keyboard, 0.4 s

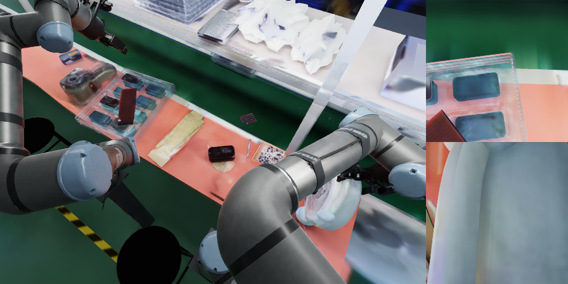R 445 700 283, -25 96 12, 88 28 -40, 88. L -367 513 761, 23 88 42, 85 2 -52, 87. Camera 944, -1 84 55, 100 1 0

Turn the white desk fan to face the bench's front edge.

R> a1 f3
